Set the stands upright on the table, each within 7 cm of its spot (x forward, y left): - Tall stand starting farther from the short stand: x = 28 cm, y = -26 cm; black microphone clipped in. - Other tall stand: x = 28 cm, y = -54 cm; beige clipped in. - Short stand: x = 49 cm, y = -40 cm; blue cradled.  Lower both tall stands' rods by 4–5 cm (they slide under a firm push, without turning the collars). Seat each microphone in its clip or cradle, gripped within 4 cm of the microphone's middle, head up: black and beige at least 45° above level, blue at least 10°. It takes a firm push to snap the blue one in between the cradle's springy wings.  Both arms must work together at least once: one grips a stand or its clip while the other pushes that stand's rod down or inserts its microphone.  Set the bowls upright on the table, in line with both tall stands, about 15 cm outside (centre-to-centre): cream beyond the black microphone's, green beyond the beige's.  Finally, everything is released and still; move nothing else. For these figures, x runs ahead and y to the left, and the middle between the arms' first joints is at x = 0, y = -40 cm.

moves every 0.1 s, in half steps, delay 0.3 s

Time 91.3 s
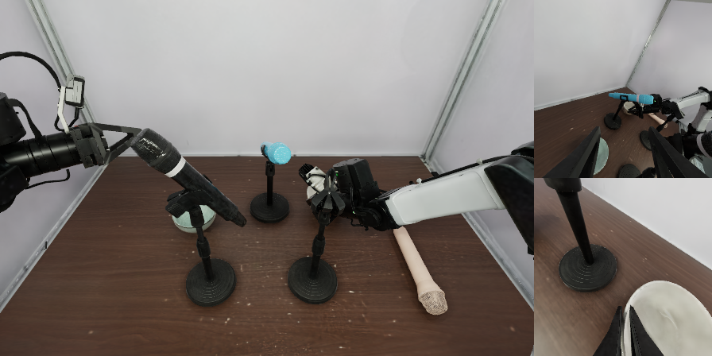C539 R529629388454557568573482565011 L440563365580507560557461428063

R499474498
R499460498
R499444498
R502430499
R502414499
R500414500508500503490
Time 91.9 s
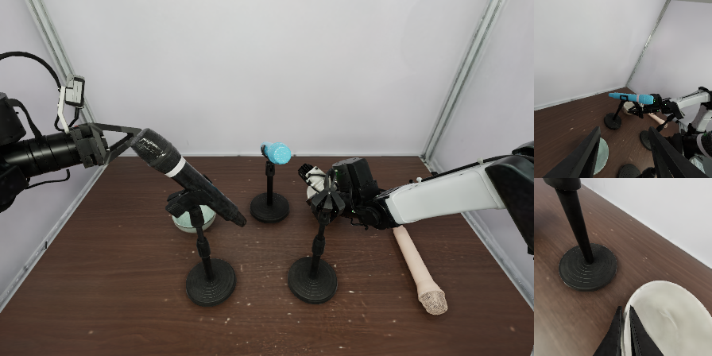C539 R529629388454559567573482566011 L440563365580507560557461428063

R496416506511500506490
R493420509514500509490
R492424512514500509490
R492424512514500509490
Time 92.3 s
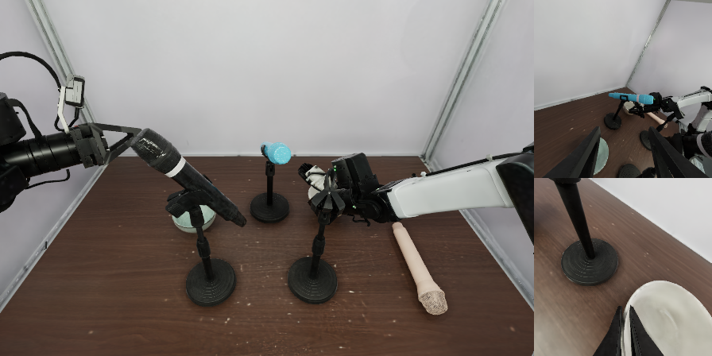C539 R530628386456564564572483567011 L440563365580507560557461428063

R492424512514502509490
R492426514516502509490
R494440511514502508490
R497468508508500505490
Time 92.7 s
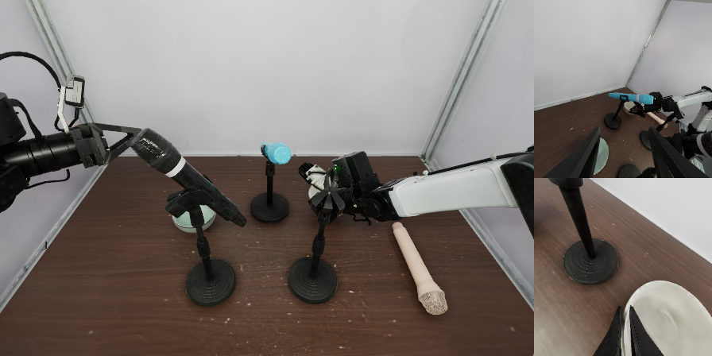C539 R530627386456564563572483567011 L440563365580507560557461428063

R499496503
R501512502
R498514501
R500512500
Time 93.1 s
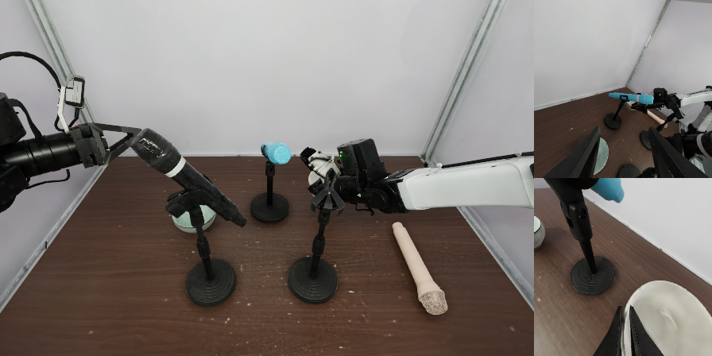C539 R529617387454557567573482566011 L440563365580507560557461428063

R500514500
R500516500
R501516497
R501518497
R503520497
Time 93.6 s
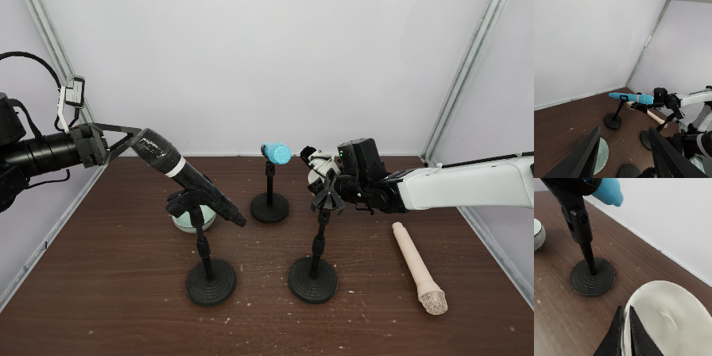C539 R529616388453556568573482566011 L440563365580507560557461428063

R503520497
R503518497
R502512495
R502508495
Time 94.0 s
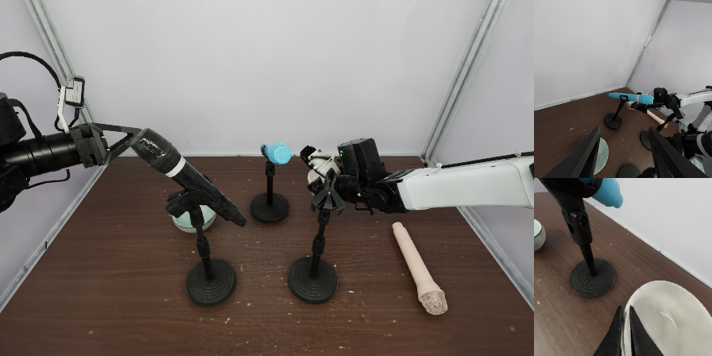C539 R529616388453556568573482566011 L440563365580507560557461428063

R503504497
R501502497
hold
hold
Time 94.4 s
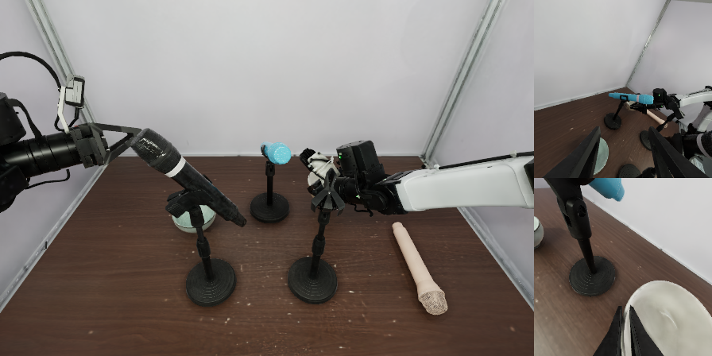C539 R529618388453557568573482566011 L440563365580507560557461428063

R509476495
R517456489497498499490
R532418477497494499490
R545378467497492499490
R552336458500488500490
R549314449503486501490
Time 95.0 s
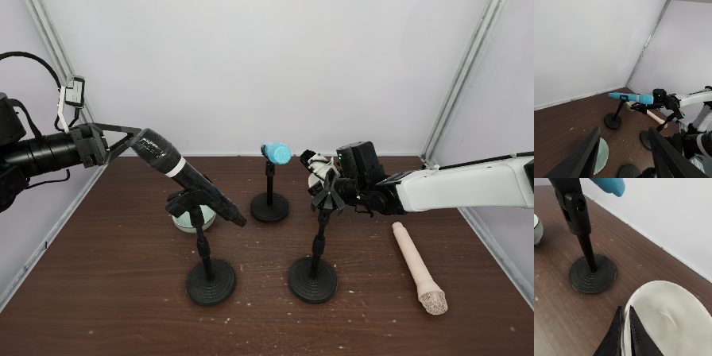C539 R530619387454559566573482566011 L440563365580507560557461428063

R537316434502484499490
R531332419499482498490
R519352400496482495490
R513366390493484494490
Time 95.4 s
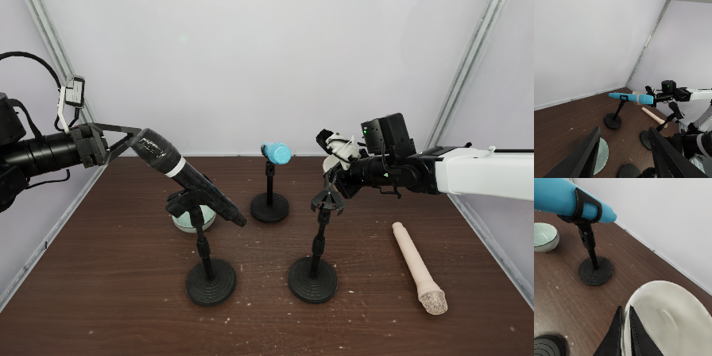C539 R537599382452559565571483568011 L440563365580507560557461428063

R501372380493484494490
R489374371496484495490
R477380363496482495490
R475386362499484496490
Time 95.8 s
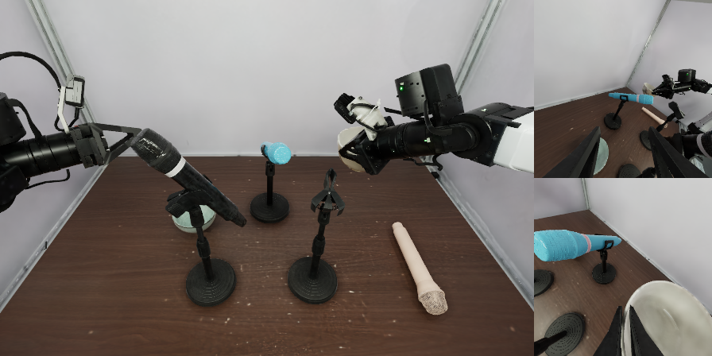C539 R540577372448558563567482572011 L440563365580507560557461428063

R470398366497488497490
R464408368497490497490
R455426372497490497490
R446440377494492496490
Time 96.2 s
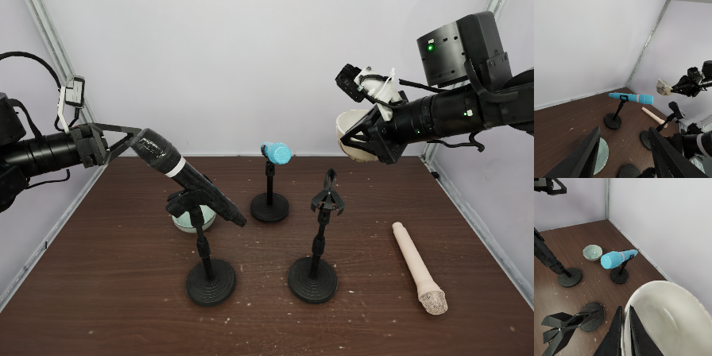C539 R533559354441557557557481580011 L440563365580507560557461428063

R433470387493494494490
R420492398491496493490
R410520411492498490490
R406532418492500490490
